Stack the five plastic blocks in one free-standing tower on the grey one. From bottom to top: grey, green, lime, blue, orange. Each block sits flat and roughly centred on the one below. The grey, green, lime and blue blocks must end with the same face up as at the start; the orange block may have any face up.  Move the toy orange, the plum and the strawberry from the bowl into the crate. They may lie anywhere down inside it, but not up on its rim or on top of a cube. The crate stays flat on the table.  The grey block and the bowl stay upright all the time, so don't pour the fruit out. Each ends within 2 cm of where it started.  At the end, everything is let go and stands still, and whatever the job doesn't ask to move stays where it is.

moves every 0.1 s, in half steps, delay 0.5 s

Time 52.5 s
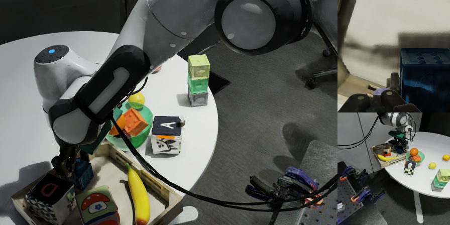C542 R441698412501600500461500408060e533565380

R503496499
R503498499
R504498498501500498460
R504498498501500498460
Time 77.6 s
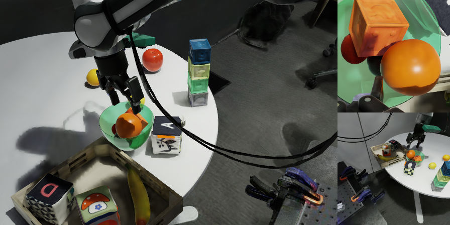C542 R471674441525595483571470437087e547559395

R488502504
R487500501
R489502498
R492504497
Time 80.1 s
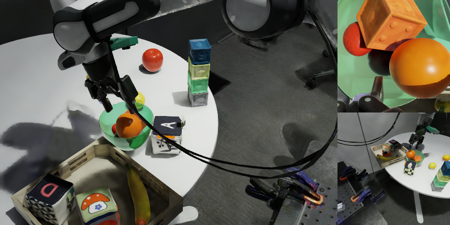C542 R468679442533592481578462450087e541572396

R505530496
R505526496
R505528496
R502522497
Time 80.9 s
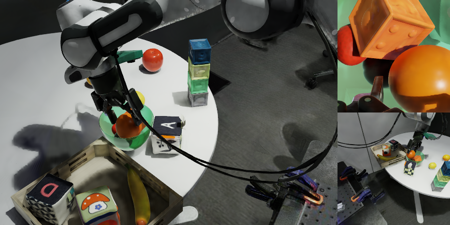C542 R471687440534592481578461451087e541572397

R502516497
R501510498
R500508500
R499506502
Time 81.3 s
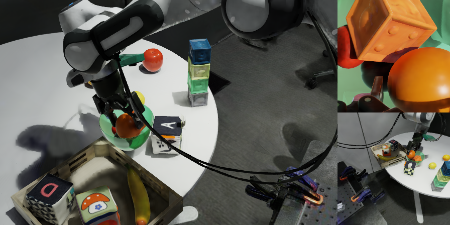C542 R472689439533592480578461451087e541572397

R500506500
R500504500
R501502498502502501460
R501498498502502501460
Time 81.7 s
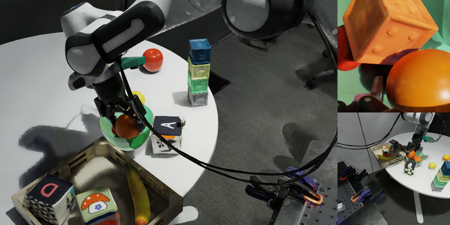C542 R473690439533592480578461451087e541572397

R501494498500502500460
R501492498500502500460
R501494498500500500460
R499496497500500500460
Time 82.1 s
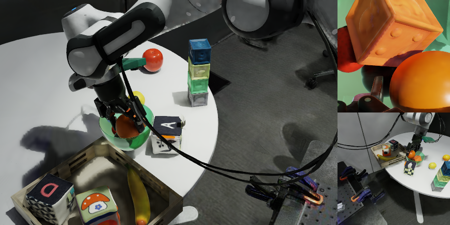C542 R472692439532593481578463451085e542572397

R499498497500500500460
hold
hold
hold
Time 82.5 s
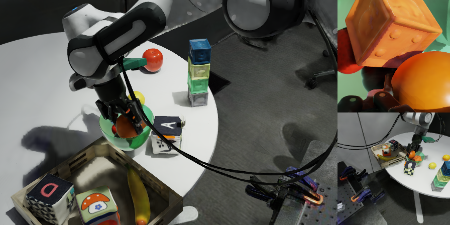C542 R472691439532593481578463450069e542572397

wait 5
R502486497
R506470494
R497442493502500504490
R490420493505500511490
R472424474509500516490
R459436453511502519490
R456456440511502519490
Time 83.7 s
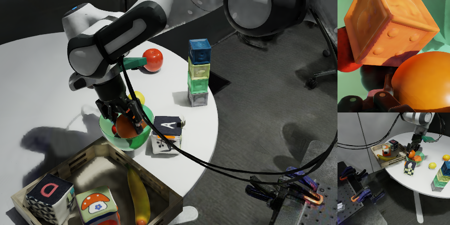C542 R472690439532593482578463450069e543569397

R455482427508502517490
R455500424507500514490
R453512426508502513490
R452526427507502514490
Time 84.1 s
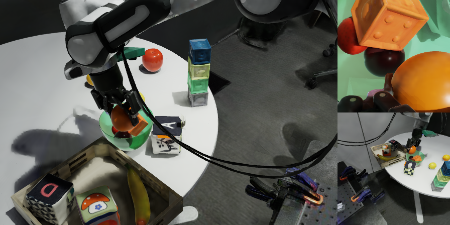C542 R468680437525596486581471448069e545563395

R456536430509502516490
R461538436509502516490
R471554450512502515490
R479560462512502515490
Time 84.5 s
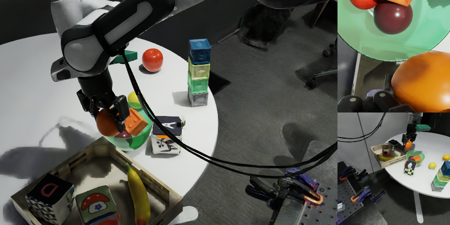C542 R460678426517598490583480447069e545556390

R485562476512502515490
R491554489509502511490
R494550501507502507490
R496546509507500504490
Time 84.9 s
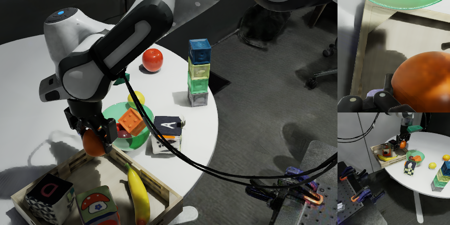C542 R452685414508599493584490446069e544555387

R494544513506500502490
R493540514
R491536513
R491534513
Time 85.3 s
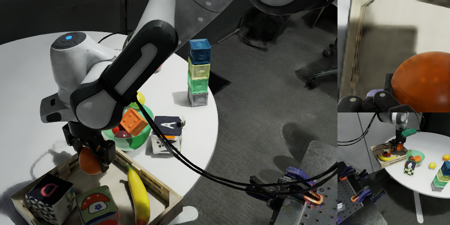C542 R451692409501600497584497446069e542556386

R490532515
R490534515
R490532515504502501490
R487526516
